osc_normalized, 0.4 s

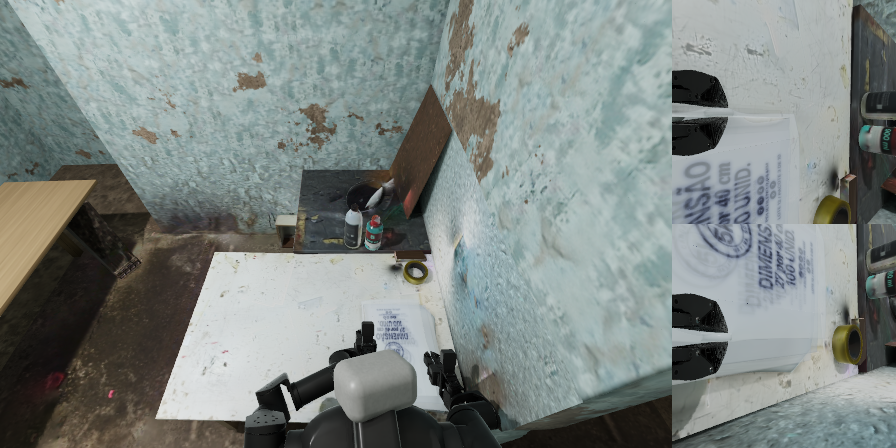R 355 -324 63, 76 -3 -65, -5 -100 -1, 9. L 464 -60 61, 76 -4 -65, -6 -100 0, 9. Camera -59 78 1353, 67 -3 -75, -5 -100 0

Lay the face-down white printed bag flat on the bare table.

[-0.011, 0.004, 0.363, 0.001, 0.006, -0.001, 1.00, -0.008, 0.001, 0.365, 0.000, 0.000, 0.000, 1.00]
